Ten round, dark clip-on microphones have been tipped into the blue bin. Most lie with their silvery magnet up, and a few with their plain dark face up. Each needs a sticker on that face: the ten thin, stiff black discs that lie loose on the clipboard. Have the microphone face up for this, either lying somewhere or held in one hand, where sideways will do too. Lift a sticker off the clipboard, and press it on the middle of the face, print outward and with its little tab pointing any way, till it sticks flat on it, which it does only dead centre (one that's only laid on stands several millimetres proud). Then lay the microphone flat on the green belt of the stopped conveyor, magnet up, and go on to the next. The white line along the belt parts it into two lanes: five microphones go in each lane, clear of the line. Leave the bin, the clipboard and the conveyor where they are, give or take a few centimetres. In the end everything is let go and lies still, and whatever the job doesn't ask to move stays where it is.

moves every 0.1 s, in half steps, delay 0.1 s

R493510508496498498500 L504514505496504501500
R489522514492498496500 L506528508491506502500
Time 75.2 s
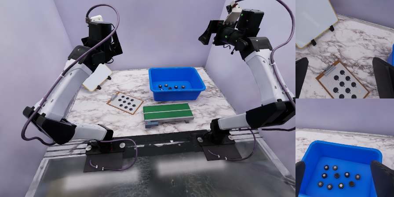C543 R573561433469506595595508531091 L448573414473515595594485530090

R478542530484494490500 L514556514483514504500
R470560542476492486500 L521574519477520503500
R476548534481494487500 L520560515481518502500
R476546534480494485500 L524564517480522504500
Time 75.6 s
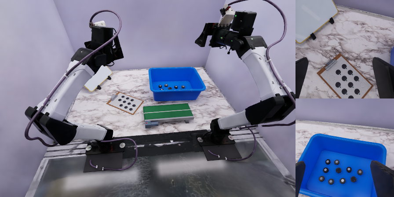C543 R570568438466516593594509533091 L449581416476522594596489527090

R478538533485494484500 L528566519480524504500
R474532534486492483500 L527574524477524503500
R468544544482490481500 L530580524475526505500
R468552546479490481500 L534580529474528503500
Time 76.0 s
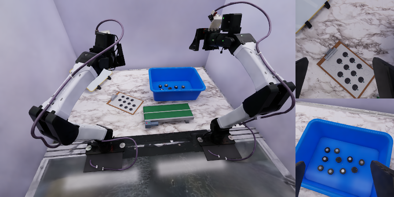C543 R565578444464529588593508536091 L451592417484533593598493520090

R470546542481490482500 L533578528475528505500
R470548542479490481500 L534578529477530503500
R467548542479488481500 L534578529477530503500
R467544542482488481500 L534570529481528502500
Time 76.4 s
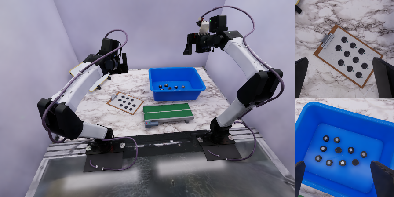C543 R560589452462545581592506539091 L455608421492549587600499509090

R467550542479488481500 L534566532483528501500
R469550541479488481500 L535566534483528501500
R470544540481488482500 L531562534484526500500
R480526526489492486500 L525538528492520499500
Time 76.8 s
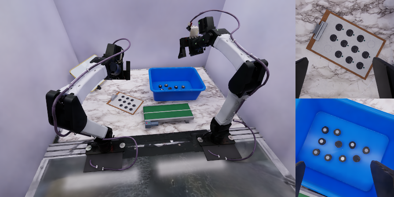C543 R554600459462558572590504544091 L458621423501562579600501498090

R484520518490492488500 L523530525494518499500
R487512513491494489500 L519522523497516500500
R485506517495492491500 L517524525497516500500
R485512517495494491500 L515528524497514500500
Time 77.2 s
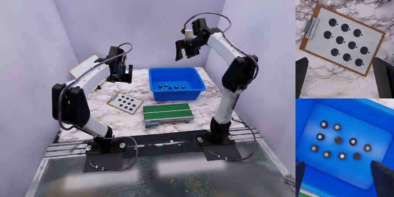C543 R552605463463565566589504546091 L460628425506567574600502490090

R487516513494494492500 L514522520497512500500
R491504508497494493500 L512508518502508499500
R491496508499494496500 L509504518503508497500
R492496506501494494500 L509504518503508497500
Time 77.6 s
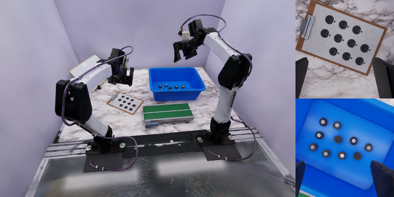C543 R550610465464570562588503547091 L461632426509571570599502486090

R489498509501494494500 L509508518502508499500
R489502512498494494500 L511512520500508500500
R489502512498494494500 L509512518500506500500
R492498506499496496500 L508506517502506499500
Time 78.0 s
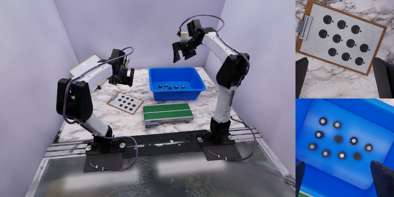C543 R549611467464571560588503548091 L462635427510573568599502484090

R496494501 L507498515506504498500
R496488498 L506494513506504498500
R496486501505496496500 L504492515506502498500
R496486501505496496500 L504492515506502498500
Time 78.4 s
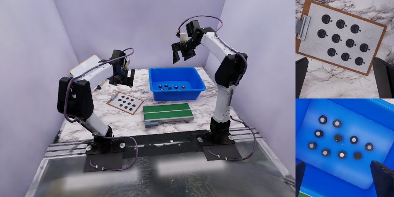C543 R549612467465573559588503548091 L462636427511573567598502483090

R497488503 L503492513506502498500
R498496501 L503492513506502498500
L503494510
R500504500 L502496506
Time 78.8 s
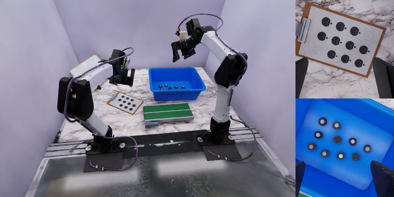C543 R548610467465572560587501550091 L463635428512572569598501482090

L503498503
hold
hold
hold
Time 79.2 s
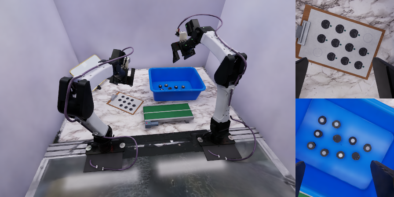C543 R548610467465572560587501550091 L463635429512571569598501482090

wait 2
R496506501501500502460 L498504501497504503460
R493512501498500501460 L498508504495510507460
R487524503498500501466 L498514510490520510460
R483536504497502500494 L496518514489528514487
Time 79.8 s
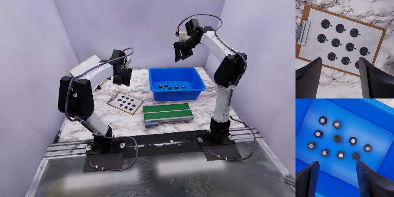C543 R548610467465572560587501550051 L463636429513573567598502480050

R475554505496502498500 L494518518484538518492
R473564504494502499500 L494520518481546521500
R468574508494504499500 L494522515479550522500
R465580511494506499500 L494526512478552523500
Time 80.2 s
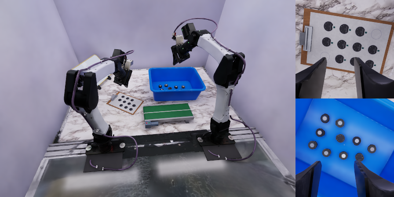C543 R544617466465574557585500552047 L461640433516579560593508464040

R460584514494506499500 L495528507476554525500
R457588514494506499500 L494528505475556526500
R459590513494508499500 L494528505475556526500
R460590511494508499500 L491530502473554524500
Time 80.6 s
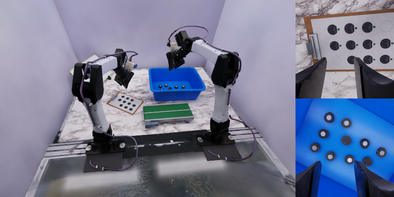C543 R537630466467578554585500553047 L460646438519587545579514440040

R460590511494508499500 L490530500473554524500
R462590513494508499500 L487530500472554523500
R462590510494508499500 L487530500470554524500
R464590509492508499500 L489530499470554524500
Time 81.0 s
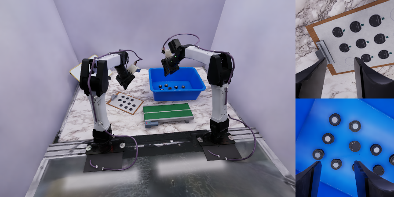C543 R532641467468580551585500553047 L459651441518593533562515423040

R468584508494508499500 L489532496469552525500
R472578507494508499500 L487532493469552525500
R481566505496508501500 L484532493470550527500
R485558504496508501500 L482532491470550527500
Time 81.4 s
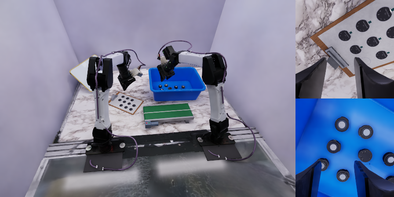C543 R526652468470582549585500553047 L458657446514597519541512410040

R490554503497508503500 L484528487473544524500
R493554501497508500500 L487524484475540523500
R495556497497506500500 L491518482478534520500
R497556497497506500500 L493516482479530519500
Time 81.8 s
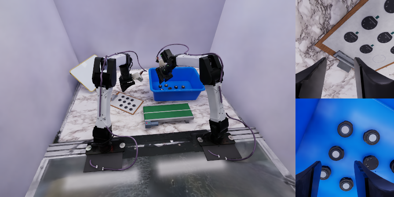C543 R524658468471582549586500552047 L456663448508599508522507403040

R500552497498506501500 L493520482481524515500
R502546499498506501500 L495524481484518513500
R503540500498506501500 L495524478485514510500
R502534499498506501500 L496516480486510509500
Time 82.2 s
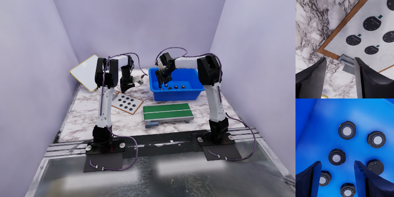C543 R524663468471583548585500552047 L455667449503600504512503401040

R503530497497506503500 L498516478488508507500
R506530495497506503500 L501518479489506506500
R506530495496506501500 L501520479491504505500
R505530493496506501500 L501522476491504505500
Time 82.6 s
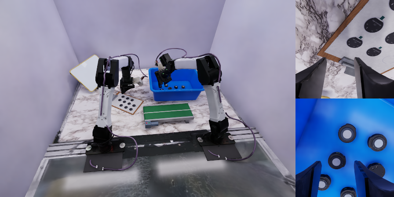C543 R523665469471582549586500552047 L455669449502600503509503400040

R505530493496506501500 L500526474488504504500
R505526493496506501500 L500518474488504504500
R507526492496506501500 L501512476488504504500
R507524492496506501500 L500510474488502504500
